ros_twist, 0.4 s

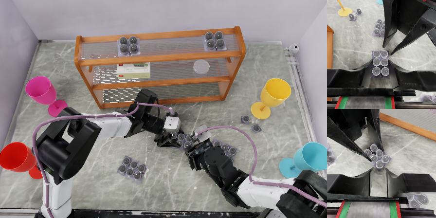R 250 -95 27, 74 48 -48, 54 -84 -1, 36. L 287 -55 30, -22 -91 -35, -97 22 2, 50. Camera -4 -7 852, 44 1 -90, 2 -100 -1

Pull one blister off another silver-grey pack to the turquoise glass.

right_twist: {linear: {x: 0.003, y: 0.000, z: -0.024}, angular: {x: -0.04, y: 0.05, z: -0.04}}
right_gripper: {position: 0.035}
left_twist: {linear: {x: 0.000, y: 0.000, z: 0.000}, angular: {x: 0.00, y: 0.00, z: 0.00}}
left_gripper: {position: 0.045}
